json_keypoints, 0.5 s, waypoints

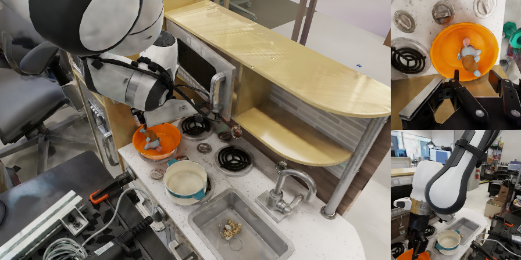R 522 306 141, 2 29 -96, -99 16 3, 54. Camera 211 -333 777, 43 58 -69, 81 -59 0
{"arm": {"points": [519.5, 271.2, 256.0, 558.4, 300.0, 140.2, 485.5, 311.9, 142.2]}}

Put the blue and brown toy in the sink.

{"arm": {"points": [499.7, 277.9, 190.7, 552.7, 325.9, 87.4, 479.5, 321.7, 74.7]}}
